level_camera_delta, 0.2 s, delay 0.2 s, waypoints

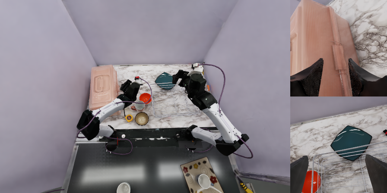R 229 587 479, -9 21 97, 96 27 3, 90. L -160 743 519, -26 30 92, 70 71 -3, 43. Camera 950, 0 87 49, 100 0 0

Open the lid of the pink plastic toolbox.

L480555530490467545499
